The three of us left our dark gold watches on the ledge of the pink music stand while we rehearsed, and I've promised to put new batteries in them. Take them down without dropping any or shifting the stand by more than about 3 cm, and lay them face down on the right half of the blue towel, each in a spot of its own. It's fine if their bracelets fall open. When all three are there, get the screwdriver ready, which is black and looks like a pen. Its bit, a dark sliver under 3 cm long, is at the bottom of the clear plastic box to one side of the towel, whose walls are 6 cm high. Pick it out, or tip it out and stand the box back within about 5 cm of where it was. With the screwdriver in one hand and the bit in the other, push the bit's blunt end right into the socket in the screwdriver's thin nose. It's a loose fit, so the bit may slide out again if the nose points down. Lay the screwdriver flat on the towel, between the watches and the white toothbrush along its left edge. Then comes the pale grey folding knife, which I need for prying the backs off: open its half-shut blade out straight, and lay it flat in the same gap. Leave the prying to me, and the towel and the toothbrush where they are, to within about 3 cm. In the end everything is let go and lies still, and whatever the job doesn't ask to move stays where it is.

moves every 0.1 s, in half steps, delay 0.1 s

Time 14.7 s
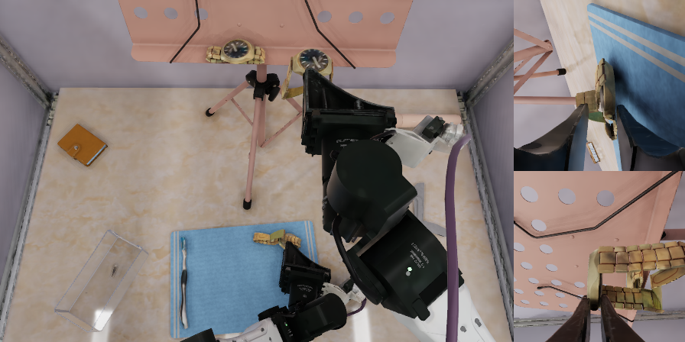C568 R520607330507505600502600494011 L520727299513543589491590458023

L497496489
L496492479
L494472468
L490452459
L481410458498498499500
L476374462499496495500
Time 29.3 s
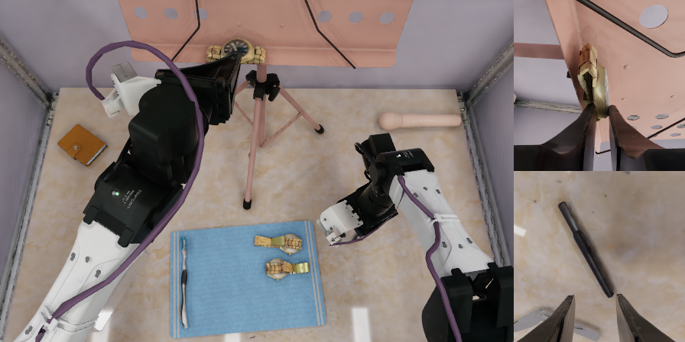C568 R563719315485598490447501585036 L491620345517516597502401516010

L500498500500500500490
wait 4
L500486496506500501490
L499474490512500500490
L498458473517500499490
L495442455520500498490
L485430428521500501490
L485420405520502502490
L482434391520504521490
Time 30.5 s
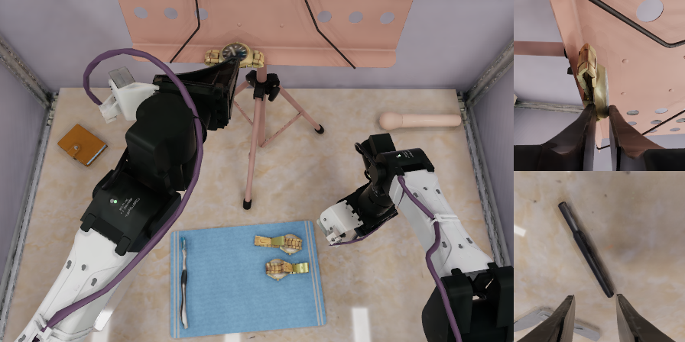C568 R563719315485598490447501585036 L491619341516514598504401514010

L478454386521504538490
L476504389522506572490
L476544397524508596490
L491576406525514618490
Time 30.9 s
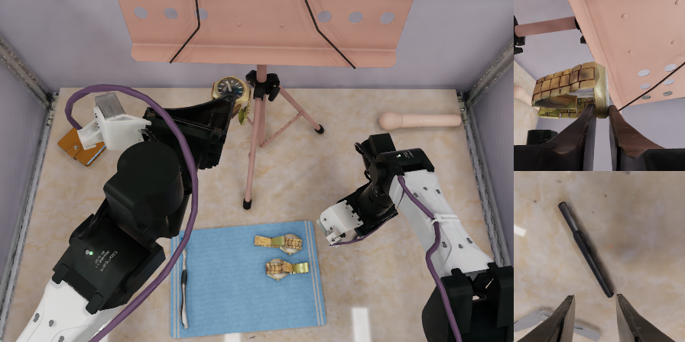C568 R563719315485598490447501585036 L489620325519516597527404510010

L503588413527518629490
L518594420529524634490
L523598423529526637490
L524598426531528638490
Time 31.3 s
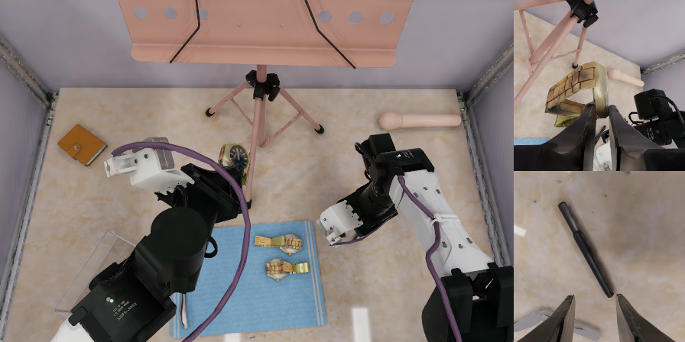C568 R563719315485598490447501585036 L492642310521525595580440498010

L522596429531528638490
L519592430531528634490
L517590433531528631490
L522598436529530630490
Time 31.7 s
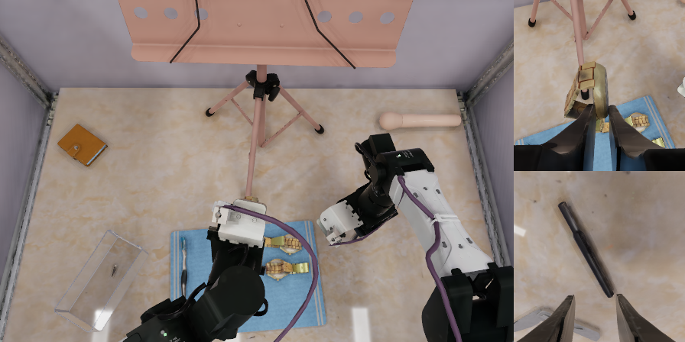C568 R563719315485598490447501585036 L498663296522533592597507475010

L528614435525532632490
L530624431521536632490
L529622429520538629490
L528614426521540625490
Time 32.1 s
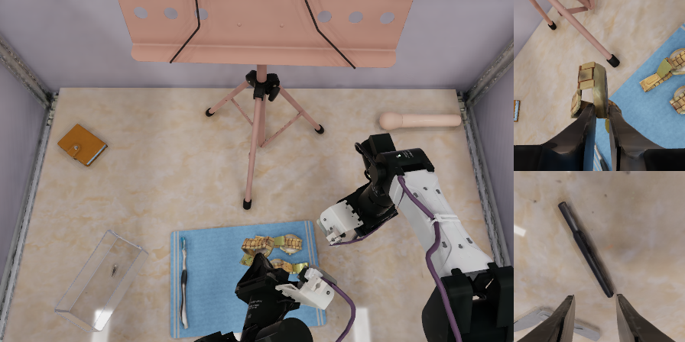C568 R563719315485598490447501585036 L505683284520539590564564457010

L527612425521542625490
L517612440519534605490
L504614455517524585490
L499598478515510553490
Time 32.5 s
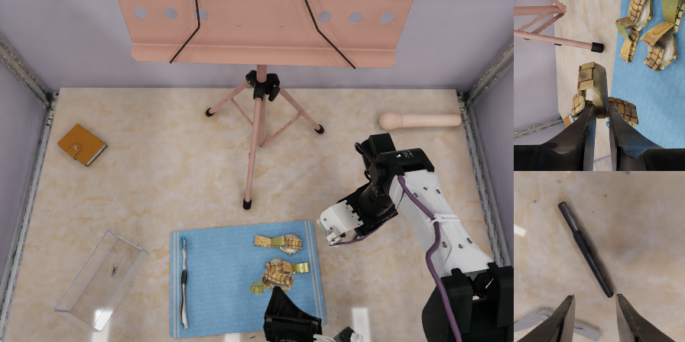C568 R563719315485598490447501585036 L513703271519547586508587451010

L505580491515502530490
L523556497514498511490
L541540494516496500490
L556528492515496495490
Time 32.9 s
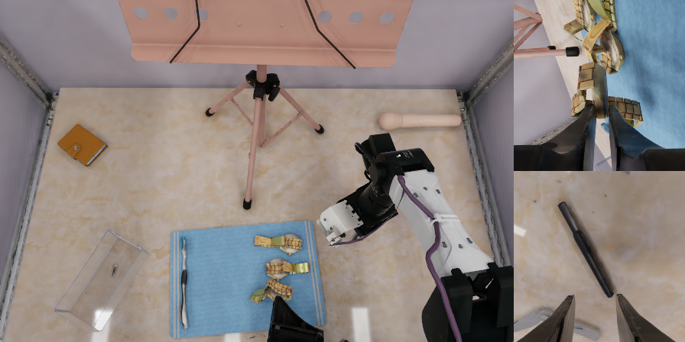C568 R563719315485598490447501585036 L514720269513550586487587452010

L565520493515496490490
L544516496512494491490
L520510498513492494490
L504504500513492494490
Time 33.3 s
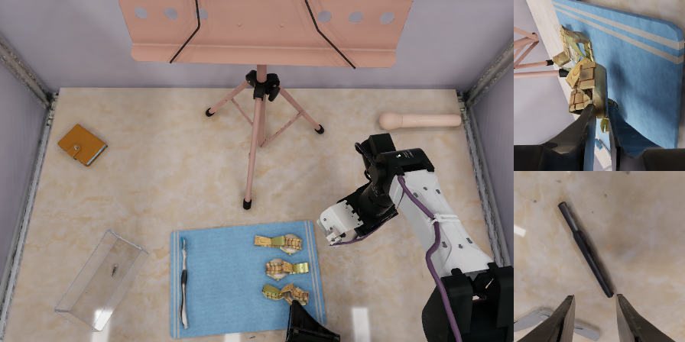C568 R563719315485598490447501585036 L523727268515549586487587453010

L499500502513492494490
L500496500511494493490
L500494500510494495490
L498494499510496495490
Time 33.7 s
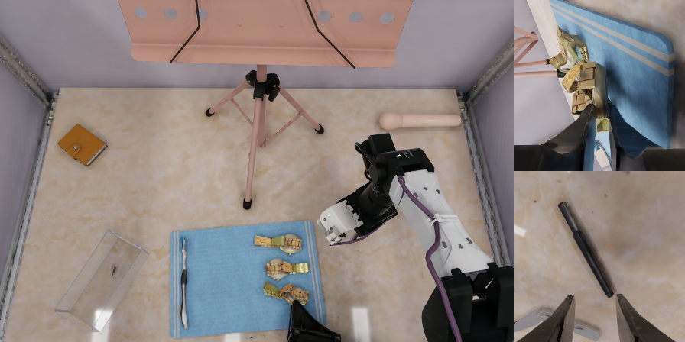C568 R563719315485598490447501585036 L524728268514548587488588454010

L498494499509496496490
L498494499509496496490
L497494498508496498490
L494494499508496498490
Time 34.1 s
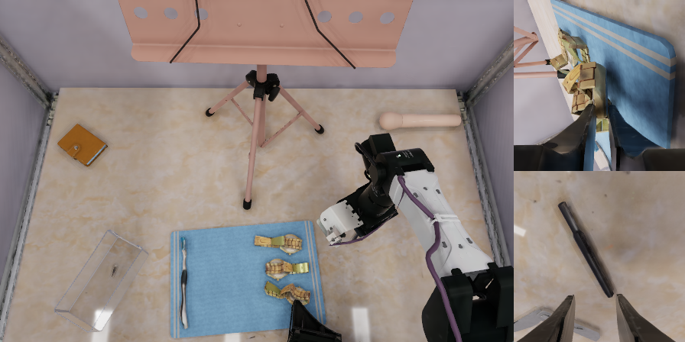C568 R563719315485598490447501585036 L524728268514547587489588454010

L494494499507496500490
L496496500505496499490
L495498501
L495502501
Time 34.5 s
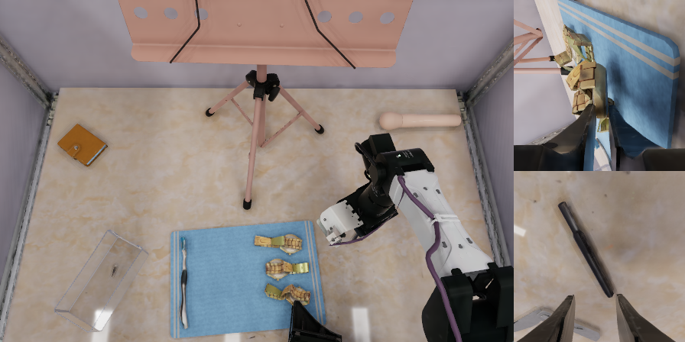C568 R563719315485598490447501585036 L524727268514544589491590457010

hold
hold
L498502499499500502514
L498502499499500502514
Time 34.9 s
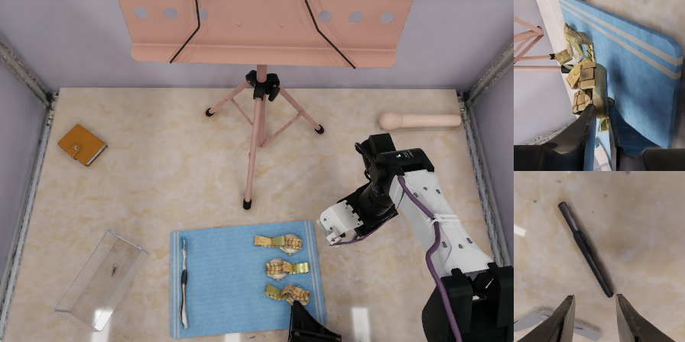C568 R563719315485598490447501585036 L524727268513543589491590458010

L498502499499500502513
hold
L499504497
hold
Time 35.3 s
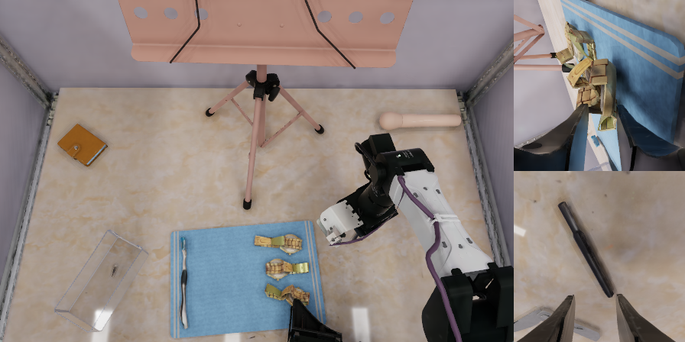C568 R563719315485598490447501585036 L524727268513543590492590458023

L497498489
L496494479
L495476469
L494458464
L493416465
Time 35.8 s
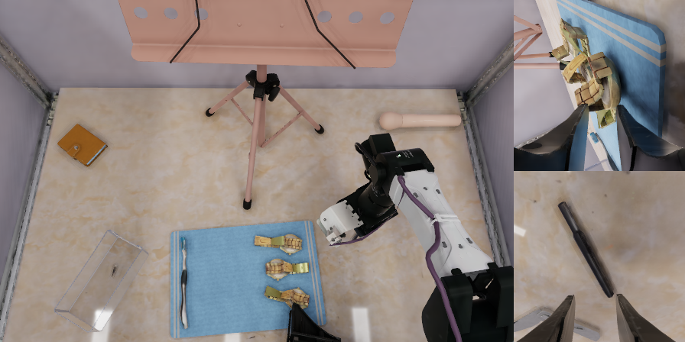C568 R563719315485598490447501585036 L523728265512544589489590458023

L493374470499498495500
L463364487489484487492
L431374503480470483492
L377420522466454487494
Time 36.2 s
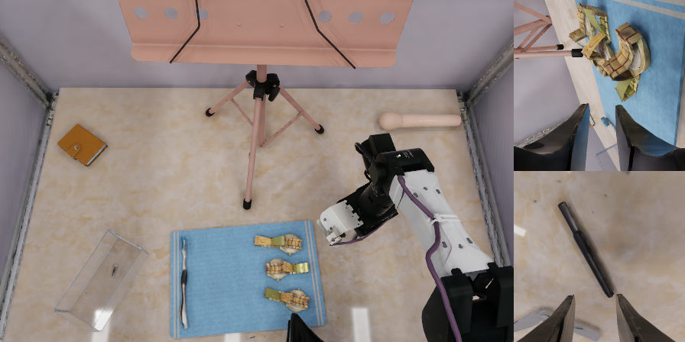C568 R563719315485598490447501585036 L521715260511545589491589456019

L338464533452442490500
L314492542442434488500
L303500535438432483500
L305504525436432478500
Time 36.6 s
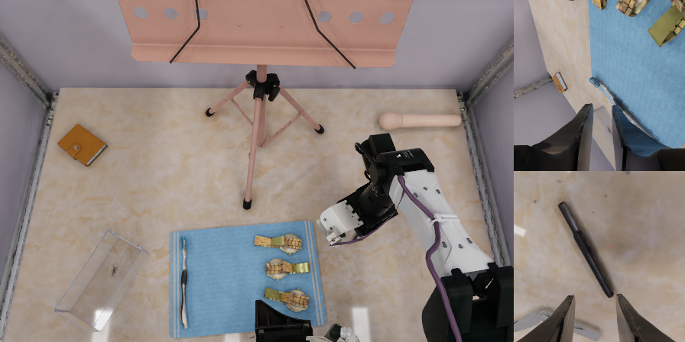C568 R563719315485598490447501585036 L500707268491559580512581442015

L315504517438432472500
L324504513440432464500
L331508510442434460500
L337508507446436454500
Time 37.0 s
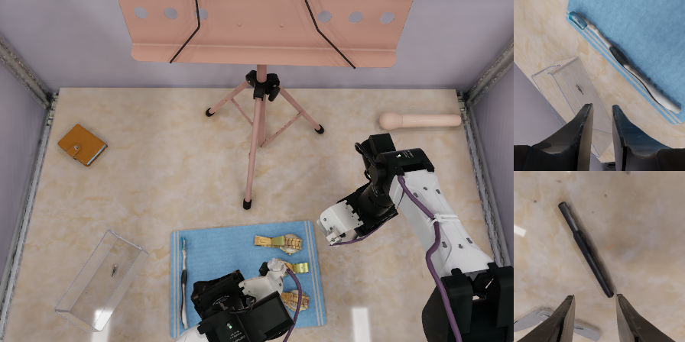C568 R563719315485598490447501585036 L470706277474578557547562437015

L344506506451438449500
L352506509456440445500
L358504510461442441500
L369506512467446435500
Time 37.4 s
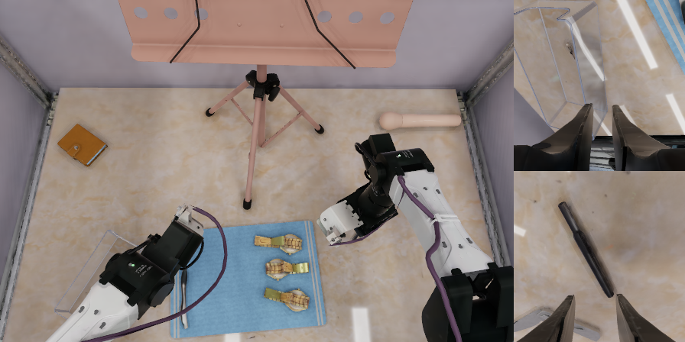C568 R563719315485598490447501585036 L440706282474592529582537457015

L381498519473448432500
L424512522484466441500
L463536519488482453500
L507546504491502464500
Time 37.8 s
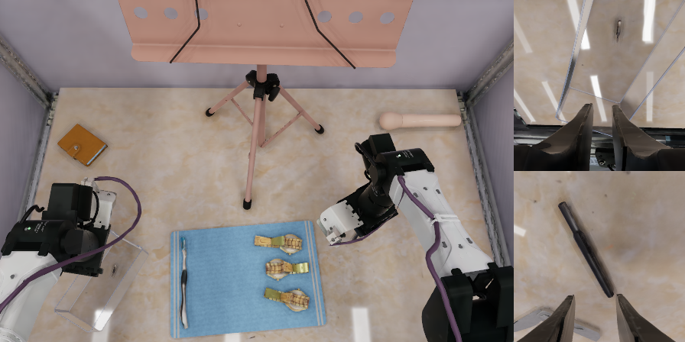C568 R563719315485598490447501585036 L415708285488599512598513489015

L525540506498508473500
L524526503501510479500
L520516502503508483500
L517508503502508485500
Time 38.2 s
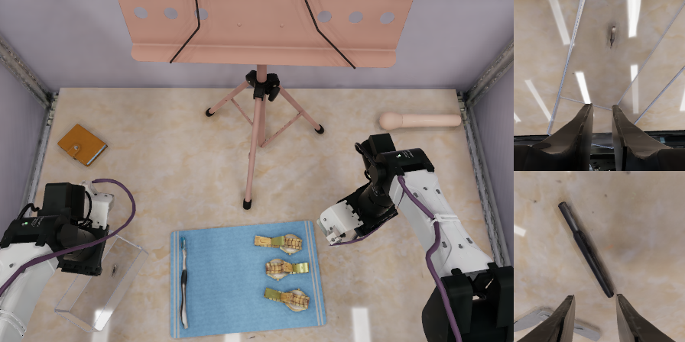C568 R563719315485598490447501585036 L415713286495600509599506489015

L515506502501506487500
L516506500501506487500
L516506500501506487500
L513506501500506488500
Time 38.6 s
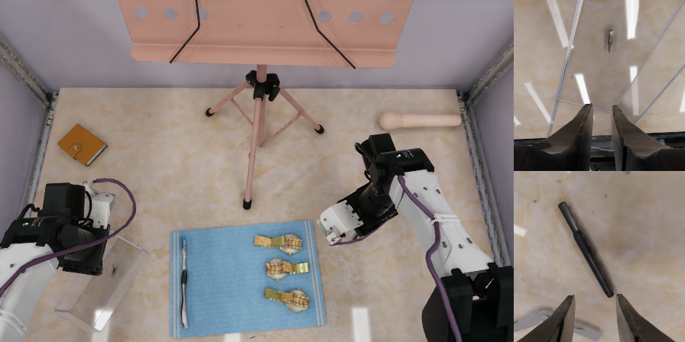C568 R563719315485598490447501585036 L416713286497599510599504488015

L510504499501504491500
L507502500499502495500
L504502500
L501500498
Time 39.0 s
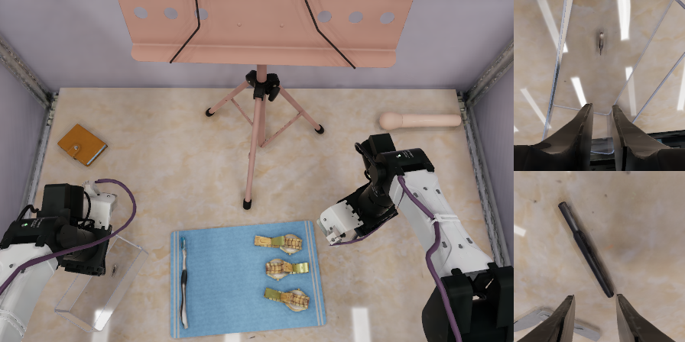C568 R563719315485598490447501585036 L417714286502599510599500486015

hold
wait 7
L499496502
L498496503
L498496503
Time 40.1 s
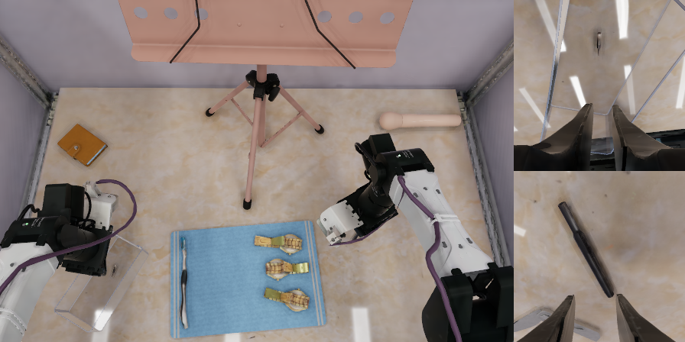C568 R563719315485598490447501585036 L418714286502600509599499486015

L498498503
L498498503
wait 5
R499510497 L502512501500504500500
R500520496500496500500 L501522503500508500500
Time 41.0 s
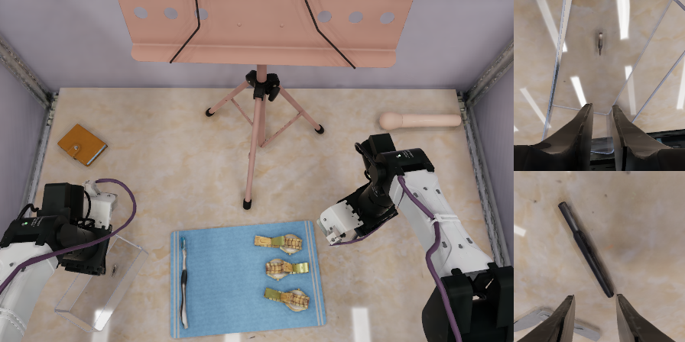C568 R563719315485598490447501585036 L417714286502600509599500486015

R502534497 L501538503500514500500
R503540502504494500500 L501552505500518500500
R502544508506492501500 L502562504500522500500
R501544510508492502500 L503564507501524498500
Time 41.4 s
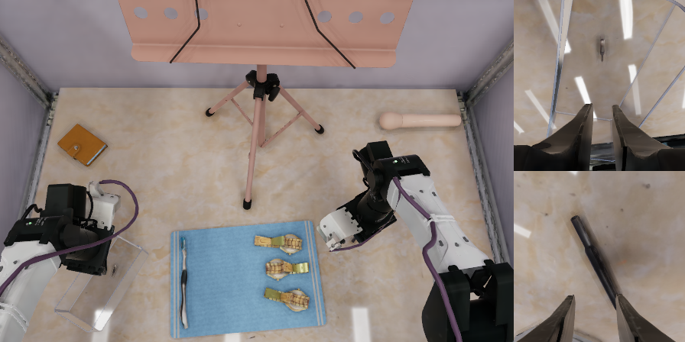C568 R563724312486598487446504584036 L417717287502600509598500482015

R501542514509492501500 L504562509501524498500
R501542514508492502500 L505562510504526498500
R500536516506494501500 L508556510504522498500
R500534516506496501500 L509550505503518495500
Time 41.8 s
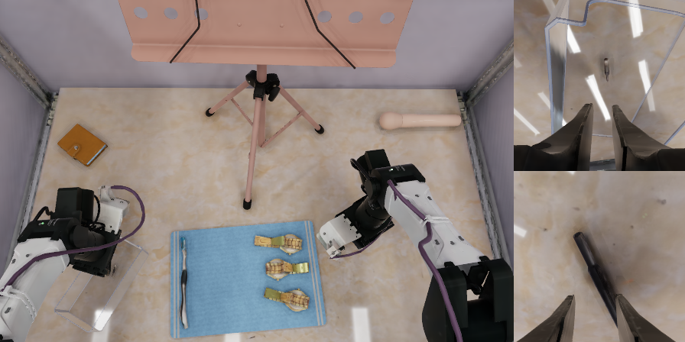C568 R564730311486598488444502583036 L416725287502600508596501473015

R499532513 L510542506503514495500
R499536509 L510538503503510495500
R499530509 L513534498501508494500
R499526509 L512532496500506496500
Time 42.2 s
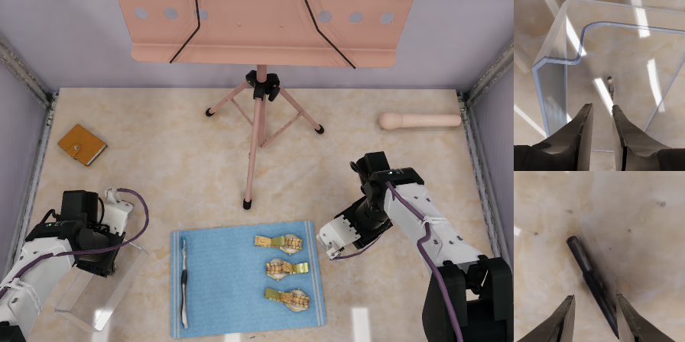C568 R564732312486598490443500582036 L416730289502600509595501469015

R500524507 L512526496500506496500
R500524504 L513522494500506496500
R501524503 L511518493500504496500
R502520501 L511516493499504495500
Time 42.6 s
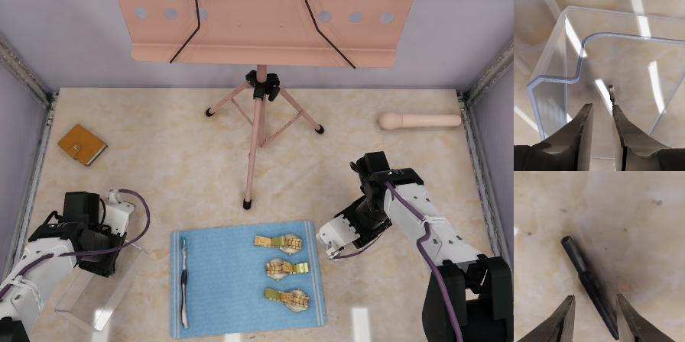C568 R564733313486599491443499582036 L416731289502600510595501469015

R500512500 L511514490499504495500
L511514490499504495500
L510512492499504495500
L509508496
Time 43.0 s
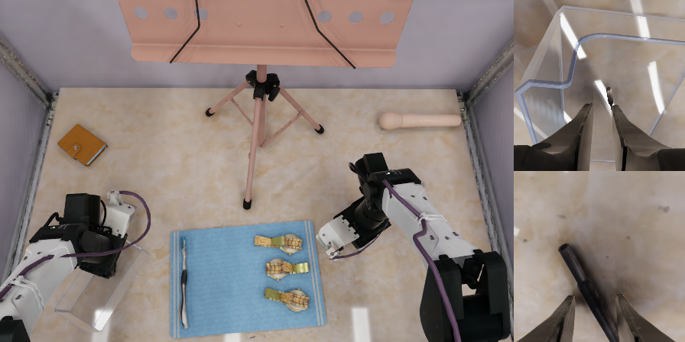C568 R564735313486598490443500582036 L416733288503600509595500468015

L506504501
L504502500
hold
hold
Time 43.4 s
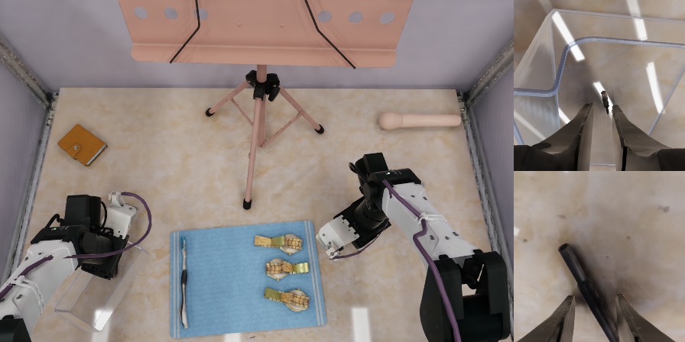C568 R564735313486598490443500582036 L417733288504599510594499467015

L501502498
L500504500
L500504500
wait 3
R500500500500500500464 L500502500499500502484
R500500500500500500464 L500502500499500502484
R500500496498500499478 L500502500499500502492
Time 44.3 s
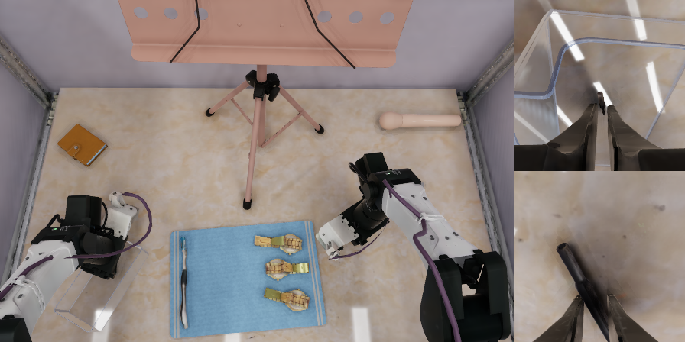C568 R564735314485598491442499582017 L418734288505599509594499467006

R502500492497500498490 L496502500
R502500492497502498490 L496502500
R504500493497502498490 L496502500
R504500493 L496502500
R504500493 L497502501
R502500492 L497502501
R502500492 L496502500
R504500493 L496502500
R504500493 L497502501
R504500493 L497502501
R502500492 L496502500
R504500493 L496502500
R504500493 L497502501
R504500493 L497502501
R501500494 L496502500
R501500494 L496502500
R503500495 L497502501
R504486493 L497490501
R504474493 L496478500
R500434493496502500490 L496438500
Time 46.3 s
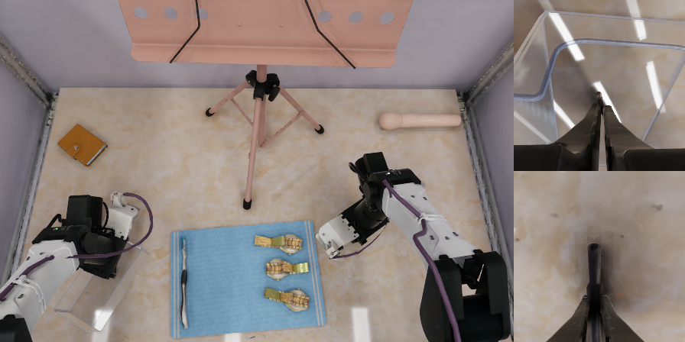C568 R564735313486598490442500582011 L418734288505599509594499466003

R493396500501502503490 L497400501
R451380496501518522490 L508366502504506505498
R413380482501532538490 L517348499508516510498
R367394453490548555490 L552362484512542526498
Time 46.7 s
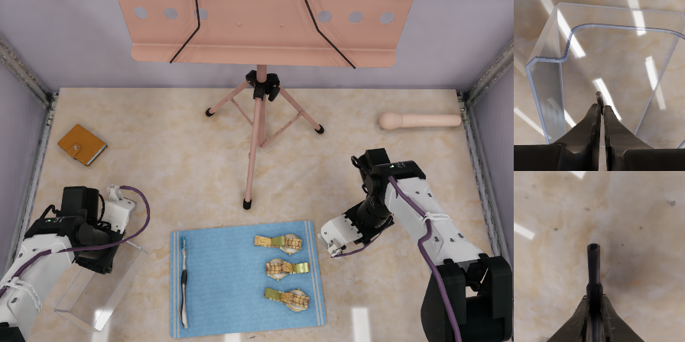C568 R563727309485597483447506584011 L418724290504600509594500465003

R332408438485554568490 L579388470511564539498
R315420428473558572490 L600414462513582552498
R311426423463558576490 L600426467518590560498
R311426435458554573490 L592428471526590565498
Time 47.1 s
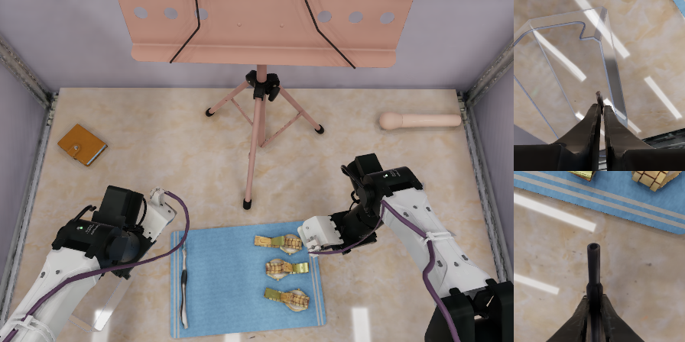C568 R545718297459588478467509594011 L435711288493598516574516435003

R312424440454548573490 L589426477532590566498
R329424455457540567490 L589424481539588568498
R347424463462534563490 L590422487541586567498
R380430481477526554490 L594418491548584567498
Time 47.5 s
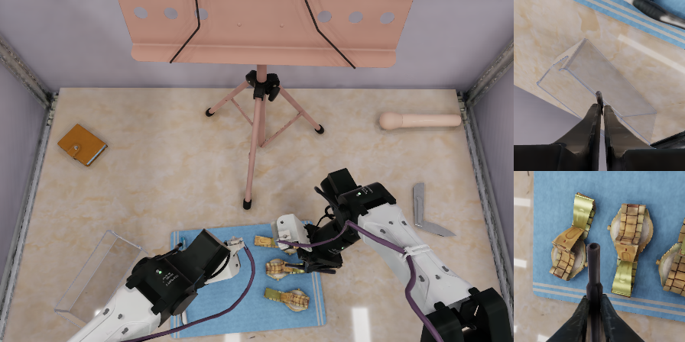C568 R523714283435569468486531594011 L456704283479590537523542412003

R404432496488518547490 L600418497551584566498
R430436511502510539490 L613416503558584566498
R446442519510504534490 L626410508564584560498
R458450519515500530490 L628412517566580554498
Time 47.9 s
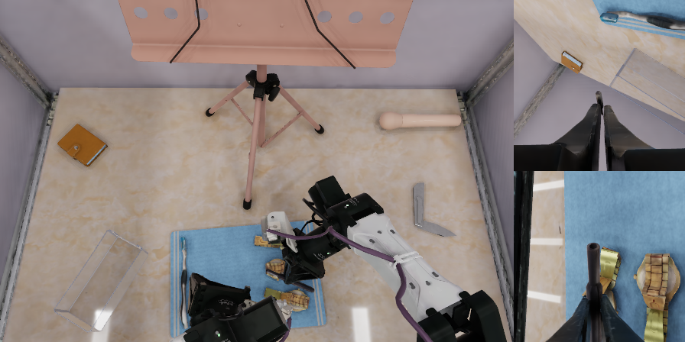C568 R514712279425557467493543590011 L475698278480574565466557425003

R464454518517498526490 L625418522565572547498
R466454517518498525490 L592454541551548535498
R467454515518498525490 L564486557538526523498
R470458515517496522490 L541494548524510510498
